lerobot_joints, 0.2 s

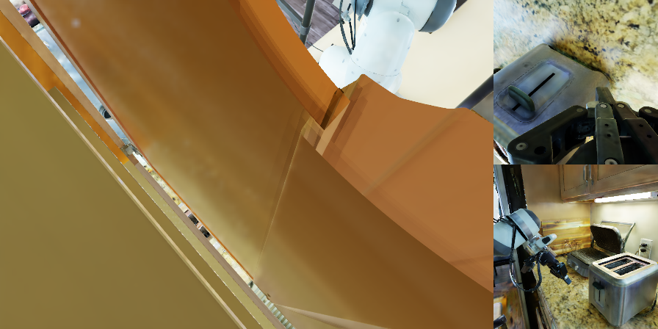R joints 21 -8 3 -157 -75 141 75, 417 78 378, 47 -46 -75, -7 83 -55, 1. Camera 705 218 1484, -25 -25 -93, -72 70 0
{"j1.pos": 21.0, "j2.pos": -8.0, "j3.pos": 2.8, "j4.pos": -157.3, "j5.pos": -75.0, "j6.pos": 141.2, "j7.pos": 75.1, "grip.pos": 1}

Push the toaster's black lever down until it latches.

{"j1.pos": 17.4, "j2.pos": -16.0, "j3.pos": -4.3, "j4.pos": -159.8, "j5.pos": -69.2, "j6.pos": 148.5, "j7.pos": 65.3, "grip.pos": 0}
